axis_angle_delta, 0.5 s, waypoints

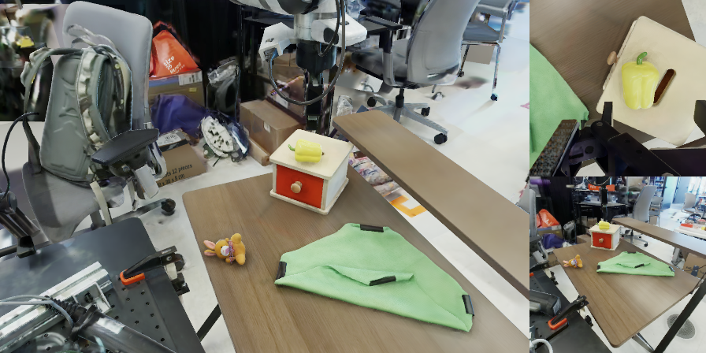R 689 221 207, -1 0 -100, 53 85 -1, 77. Camera 265 -365 579, 39 71 -59, 88 -48 0

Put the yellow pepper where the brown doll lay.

position: -0.5 -0.5 -7.4; rotation: 0.07 -0.29 -0.95 0.7; gripper: 7.6
